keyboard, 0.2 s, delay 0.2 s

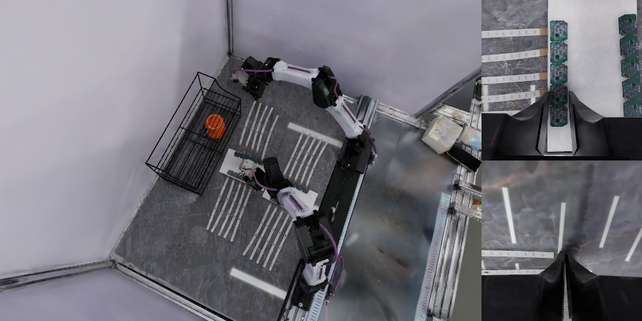R 77 1126 693, -31 95 9, 31 1 95, 0. L 41 1117 271, -69 65 30, 41 1 91, 23. Camera 1142, 1 95 31, 100 -1 0

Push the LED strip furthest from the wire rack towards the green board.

R> a1 f1 s2 L> z16
